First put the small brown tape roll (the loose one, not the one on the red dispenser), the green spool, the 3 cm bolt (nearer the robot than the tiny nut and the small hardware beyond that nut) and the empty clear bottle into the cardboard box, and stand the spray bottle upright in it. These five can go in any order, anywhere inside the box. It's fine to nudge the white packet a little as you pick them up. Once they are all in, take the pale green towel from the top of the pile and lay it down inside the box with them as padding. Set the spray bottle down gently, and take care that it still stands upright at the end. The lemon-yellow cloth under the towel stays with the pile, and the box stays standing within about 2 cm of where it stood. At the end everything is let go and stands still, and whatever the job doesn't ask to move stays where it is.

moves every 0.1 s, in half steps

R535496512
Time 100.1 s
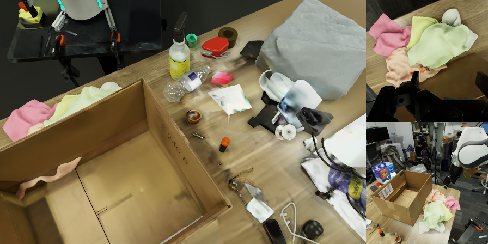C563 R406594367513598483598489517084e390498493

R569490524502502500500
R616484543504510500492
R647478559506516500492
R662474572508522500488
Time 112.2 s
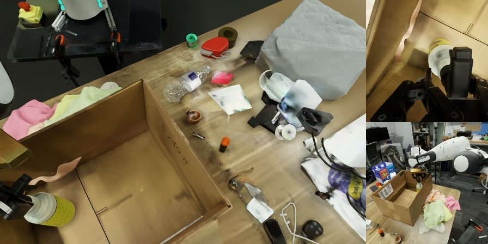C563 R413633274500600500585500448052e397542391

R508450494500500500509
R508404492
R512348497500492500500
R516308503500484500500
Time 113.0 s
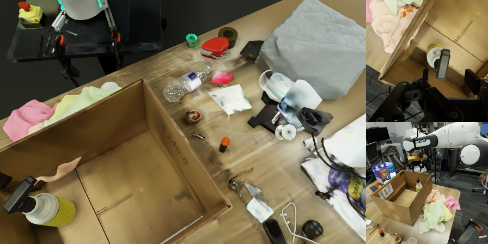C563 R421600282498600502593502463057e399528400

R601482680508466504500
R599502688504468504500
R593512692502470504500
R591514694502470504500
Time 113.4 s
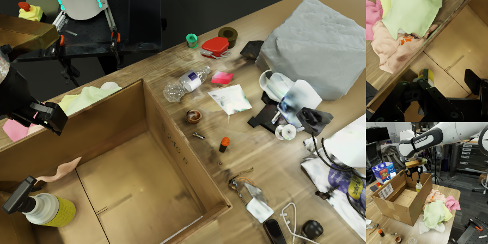C563 R437601307496600506598505479057e402512415

R589512690500472502506
R591512686498472502506
R591512680496472500506
R592512676496472500500
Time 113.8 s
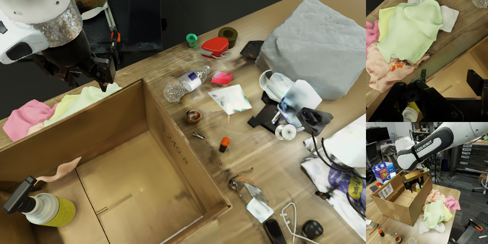C563 R451605334494599509600507493063e405502431

R594512672496472500500
R594512666496472498500
R596512662496472498500
R599512660496474498500
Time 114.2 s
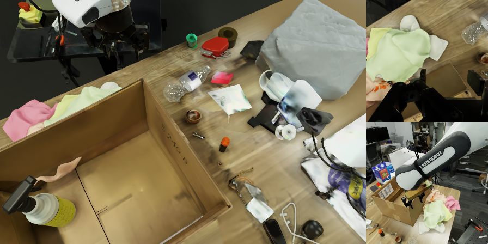C563 R465611360491599510599508507064e407497444

R599514658496474496506
R601514656496474496506
R603518654496474496507
R605518653496474496500
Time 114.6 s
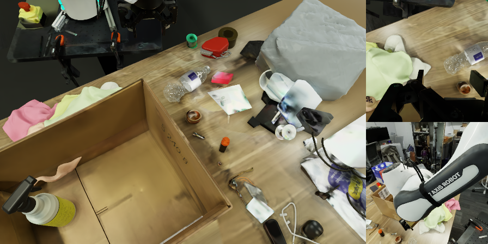C563 R477616382490599511597508521070e409495452

R607522653496476496505
R609526653498476496500
R609530651498476494500
R611536651500476494500
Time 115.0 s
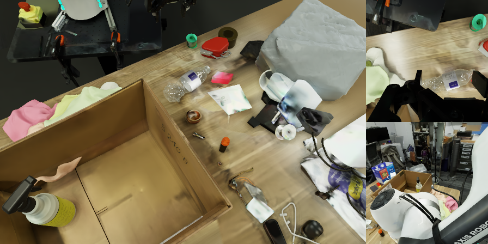C563 R490622406488599510593508535075e412495456

R613550651502474492500
R615562649502472492500
R606588637504470492500
R597608624504468494500
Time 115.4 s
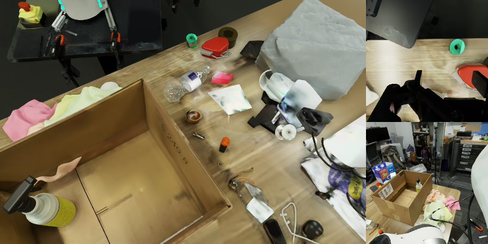C563 R502634432487599509585506552075e419498451

R573636593506474494500
R554656565506478494500
R544616535506488494500
R539570514504496494500
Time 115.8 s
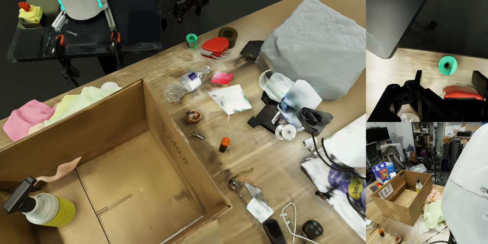C563 R504654443486598512578504562075e430506438

R544524503500500494500
R549494493494502494500
R549484493492502494500
R547482493492502494500
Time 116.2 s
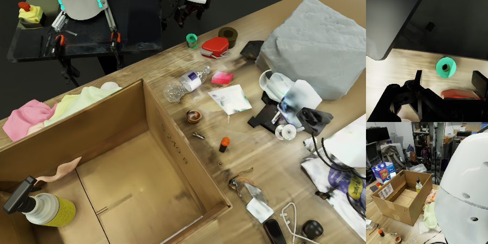C563 R507657443487598512578503562075e432508435

R536486496494502496500
R520494497
R506500496
R496502496
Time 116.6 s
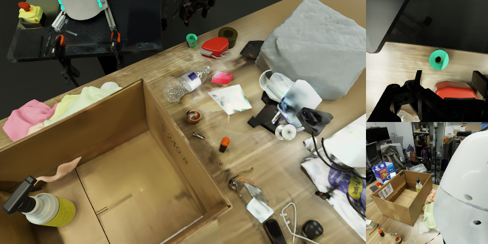C563 R511655442489599510579502561075e433508436

R494504498
R496502500
R496502502
R496502502
hold
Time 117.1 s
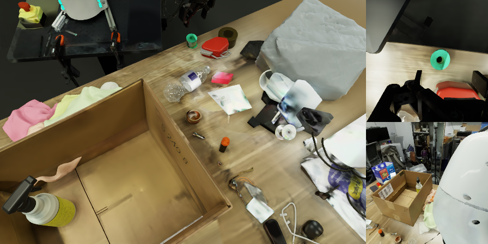C563 R510655442489599510579503561075e433509435

hold
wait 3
R498536502
R498576504
R495608510
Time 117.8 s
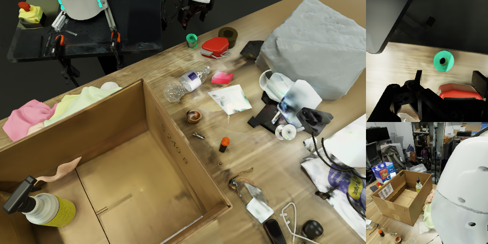C563 R509660441487599509578504562075e436511434

R499626516
R501616520
R505600518
R511564511
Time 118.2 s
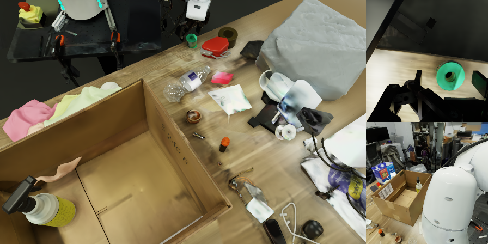C563 R506676444486599511578504562075e444519429

R516534507
R516512501
R514502501
R510500501
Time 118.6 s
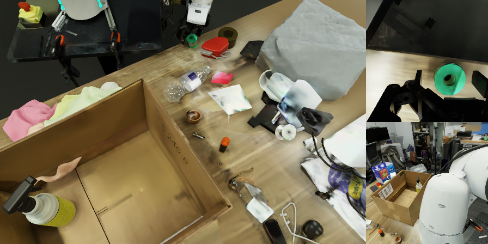C563 R507679444487598511578504562075e446522428

R508500500
R506500502498500496460
R504500502500500498460
R500500500500500498460
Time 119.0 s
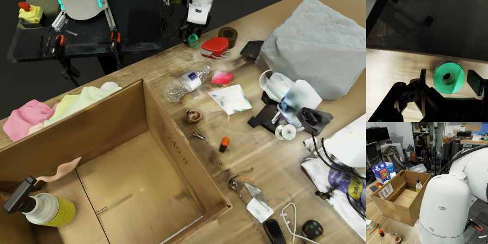C563 R508679444488599511579503562064e447522429

R498500500500500500460
R498500500500500500460
R496500500500500500460
R496500500500500500460
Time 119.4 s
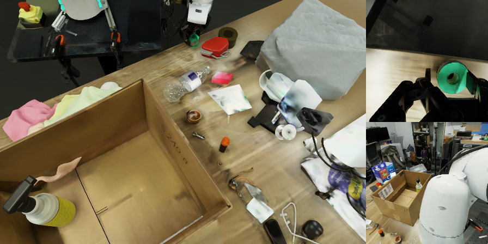C563 R509679444489599511579502562050e447522429

R496500500500500500460
hold
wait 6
R498458496
R501418490500502500490
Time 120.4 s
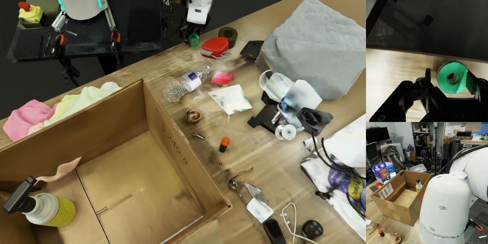C563 R508678444489599510579502561050e445520429

R485366475500508494490
R468326458501514490490
R440314430499516486490
R413320409497518484490
